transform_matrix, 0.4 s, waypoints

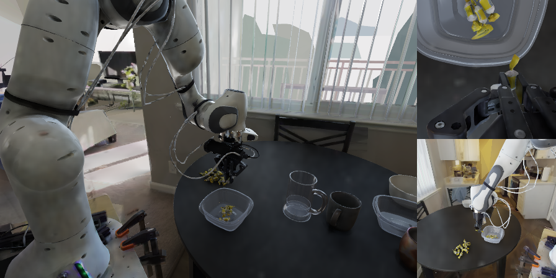R 534 70 89, -3 0 -100, -39 92 1, 14. Camera 46 -496 584, 52 76 -40, 82 -57 0
matrix: -0.922 -0.385 -0.026 0.534 -0.385 0.923 0.005 0.070 0.022 0.015 -1.000 0.089; gripper: 0.014

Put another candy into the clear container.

matrix: -0.921 -0.389 -0.005 0.453 -0.389 0.921 0.004 0.011 0.003 0.006 -1.000 0.094; gripper: 0.000
